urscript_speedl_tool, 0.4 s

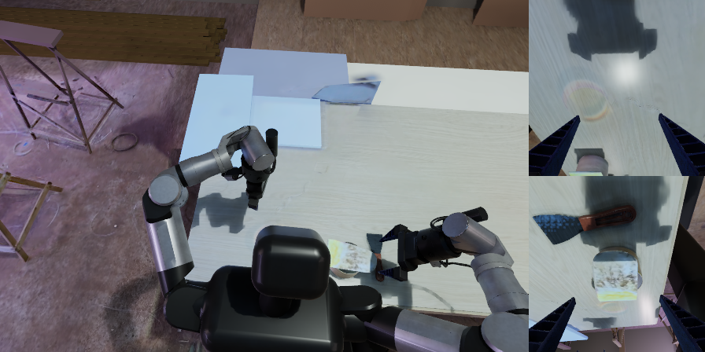R 380 941 290, -39 92 9, -24 -1 -97, 103. L -11 939 504, 0 100 -1, 25 1 97, 102. Camera 1140, 0 85 53, 100 -1 0

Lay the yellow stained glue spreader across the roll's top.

speedl(in_tool([0.002, -0.001, 0.000, 0.00, 0.00, 0.00]), a=5) # right
rq_move(1) # right
speedl(in_tool([0.000, 0.000, 0.000, 0.00, 0.00, 0.00]), a=5) # left
rq_move(0) # left
